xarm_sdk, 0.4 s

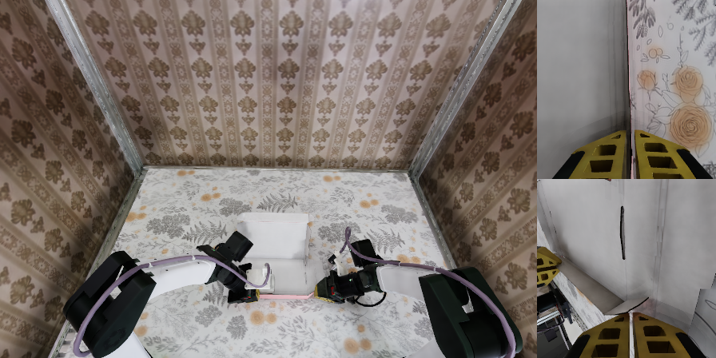R 225 -129 24, 0 73 -68, -2 -68 -73, 0. L 219 52 27, -5 -50 -87, -100 0 6, 1. Camera -81 7 856, 67 2 -74, 3 -100 0
right.set_servo_cartesian([225.1, -129.3, 24.0, -132.8, 0.8, -0.8])
right.set_gripper_position(0)
left.set_servo_cartesian([219.4, 52.4, 27.2, 176.3, -29.8, -88.3])
left.set_gripper_position(12)

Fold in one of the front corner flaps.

right.set_servo_cartesian([244.4, -123.5, 29.1, -132.5, 0.8, -0.1])
left.set_servo_cartesian([219.2, 52.4, 27.2, 176.2, -29.8, -88.2])
left.set_gripper_position(0)
